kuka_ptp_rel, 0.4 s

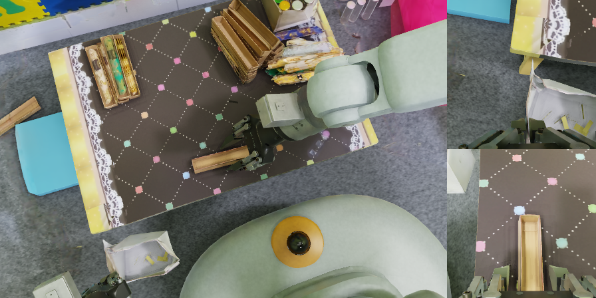R joints 7 60 -89 92 58 -19 -9, 388 65 15, 5 57 -82, 100 -9 0, 41. L joints 6 -1 88 -124 -102 5 -34, 253 335 20, 33 -5 -94, 9 -99 8, 5. Camera 208 136 844, 23 -8 -97, -35 -94 0

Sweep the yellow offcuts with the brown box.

R: PTP_REL {A1 -0.08, A2 -0.04, A3 -0.01, A4 -0.06, A5 -0.04, A6 0.07, A7 -0.08}
R: GRIP(43.0)
L: PTP_REL {A1 -3.35, A2 6.92, A3 -3.77, A4 -6.06, A5 -2.06, A6 7.33, A7 -1.70}
L: GRIP(1.8)
